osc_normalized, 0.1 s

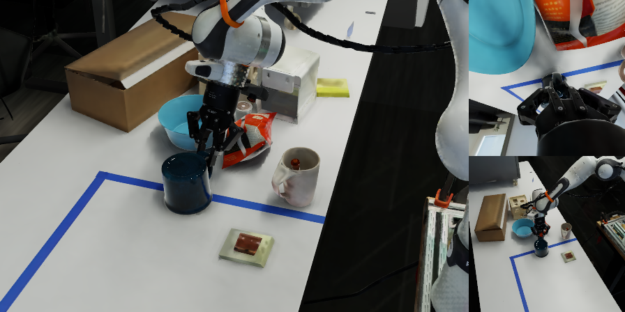R 547 -300 70, 13 47 -87, -95 31 2, 26. Camera 170 766 920, 23 -77 -60, -96 -28 0

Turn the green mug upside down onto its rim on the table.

[0.000, 0.000, 0.000, 0.002, -0.005, -0.001, 0.99]
